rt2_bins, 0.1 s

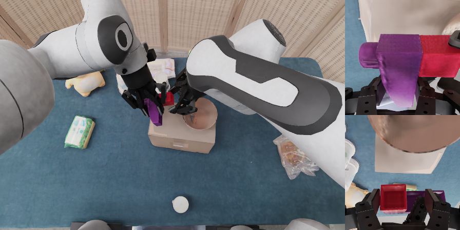R 425 2 261, -7 57 -82, -100 -7 4, 55. L 395 61 247, -44 -33 -83, 7 -94 34, 34. Camera 150 0 848, 36 0 -93, 4 -100 1

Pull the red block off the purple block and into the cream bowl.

0 128 128 128 128 128 128 120 128 128 128 128 128 128 254
